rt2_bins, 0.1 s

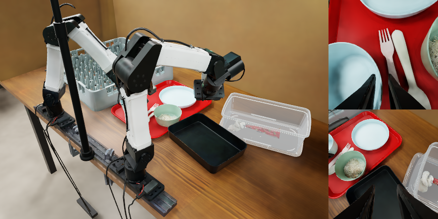R 353 -254 181, 45 47 -76, 70 -71 -3, 36. L 281 11 41, 55 11 -83, -4 -99 -15, 21. Camera -364 -705 711, 60 55 -58, 67 -74 0

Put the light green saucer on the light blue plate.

0 126 130 129 129 125 131 170 128 128 127 128 128 128 221
